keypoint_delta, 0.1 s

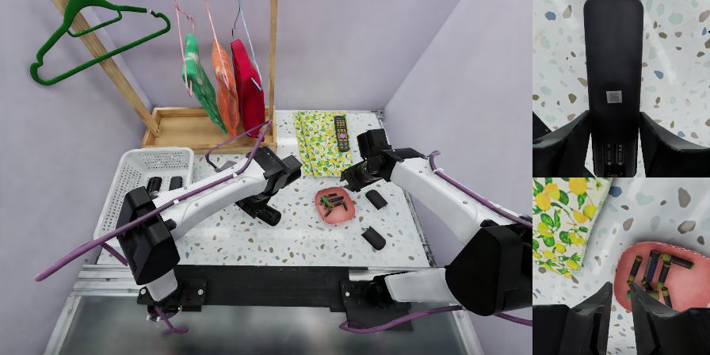R 284 609 308, 16 93 33, 41 24 -88, 17. L -38 585 216, -38 90 20, 52 3 85, 50. Camera 703, 0 88 47, 100 0 0

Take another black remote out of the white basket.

R498523480506510470496503475 L531506503477496467522499539
